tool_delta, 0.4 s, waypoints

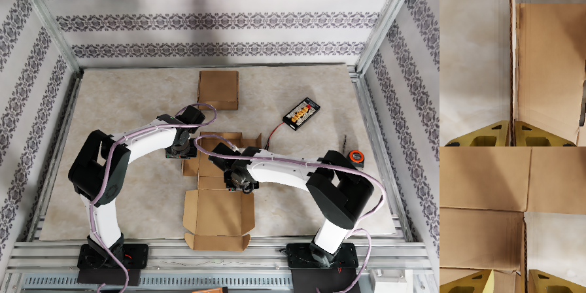R 50 924 399, 0 97 25, 100 -1 3, 20. L -140 924 508, -5 97 25, 100 6 -2, 1. Camera 966, -1 87 50, 100 2 0

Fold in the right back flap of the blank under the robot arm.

R504508501494536503499 L500500500500500500499
